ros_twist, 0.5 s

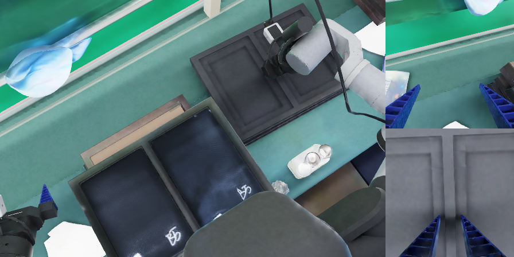R 427 -436 83, 34 -2 -94, -7 -100 0, 37. L 441 304 227, 79 -25 -57, -29 -96 1, 103. Camera 146 22 1124, 23 -15 -96, -53 -85 0

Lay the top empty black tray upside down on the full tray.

right_twist: {linear: {x: -0.001, y: 0.001, z: -0.002}, angular: {x: 0.00, y: 0.00, z: 0.00}}
right_gripper: {position: 0.036}
left_twist: {linear: {x: 0.000, y: 0.000, z: 0.000}, angular: {x: 0.00, y: 0.00, z: 0.00}}
left_gripper: {position: 0.103}
